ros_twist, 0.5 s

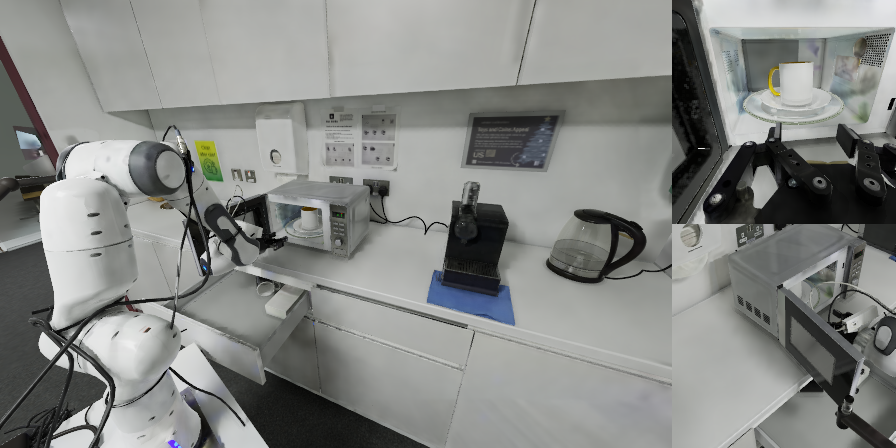R 588 303 98, 98 17 -11, 17 -98 -3, 68. Camera 43 -552 594, 66 63 -41, 68 -74 -4

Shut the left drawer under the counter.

twist: {linear: {x: -0.257, y: -0.017, z: 0.003}, angular: {x: 0.10, y: 0.19, z: -0.09}}
gripper: {position: 0.038}
